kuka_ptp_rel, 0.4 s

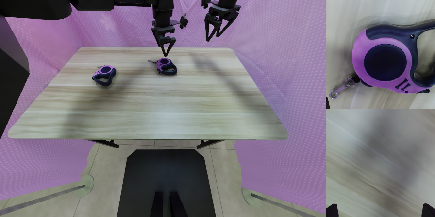R joints -107 25 116 -58 -112 8 83, 701 -202 139, 0 0 -100, 58 -81 0, 67. L joints 101 -6 -116 49 108 -33 -77, 685 23 93, 0 -1 -100, -95 -31 0, 86. Torso joints 180. Base. Camera 219 23 327, 50 0 -87, 0 -100 0

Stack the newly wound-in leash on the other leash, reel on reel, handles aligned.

R: GRIP(67.5)
L: PTP_REL {A1 -0.32, A2 0.78, A3 0.00, A4 -1.21, A5 0.36, A6 0.28, A7 -0.26}
L: GRIP(87.4)
